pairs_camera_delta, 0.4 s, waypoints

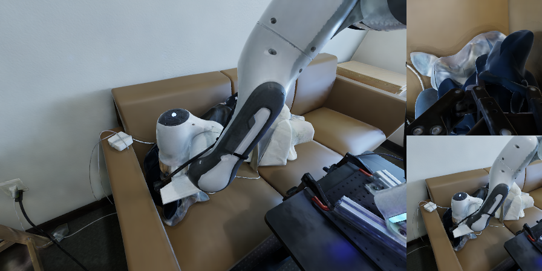R -101 213 593, -11 75 65, -92 17 -35, 38. Camera 760, 6 -74 -67

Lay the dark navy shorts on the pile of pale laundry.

position x=+10 y=-90 z=-72 rotation rx=-1.0 ry=-0.3 rz=+0.6 grip=-37
